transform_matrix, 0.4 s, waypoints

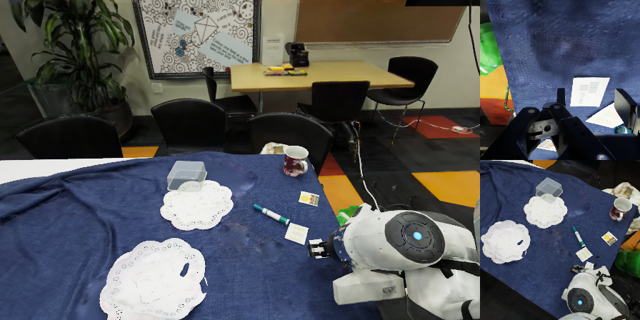R 420 -86 26, 21 -47 -86, 91 41 0, 55. Camera 507 347 588, 27 -78 -57, -95 -32 -1
matrix: -0.352 0.912 0.211 0.420 0.780 0.411 -0.472 -0.086 -0.517 -0.002 -0.856 0.026; gripper: 0.055

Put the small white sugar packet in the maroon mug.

matrix: -0.346 0.913 0.217 0.426 0.771 0.409 -0.488 -0.091 -0.534 -0.002 -0.846 0.011
